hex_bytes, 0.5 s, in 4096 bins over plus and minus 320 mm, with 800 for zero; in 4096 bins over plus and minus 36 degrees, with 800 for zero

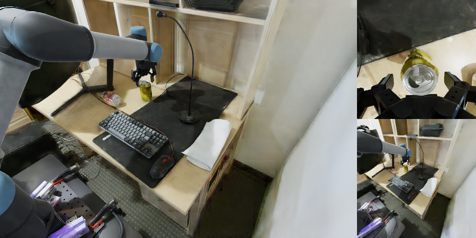R -190 539 932, 0 100 0, -80 0 -60, 85. Camera 649, 1 66 75, 100 -1 0

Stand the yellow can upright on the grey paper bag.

8007FB804800800800013
